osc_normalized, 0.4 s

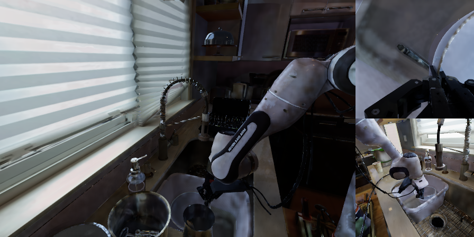R 449 -62 -82, 13 9 -99, 73 66 16, 5. Camera 311 525 529, 42 -84 -34, -89 -45 1

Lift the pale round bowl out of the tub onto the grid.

[-0.182, -0.226, 0.446, 0.077, -0.143, -0.219, 1.00]
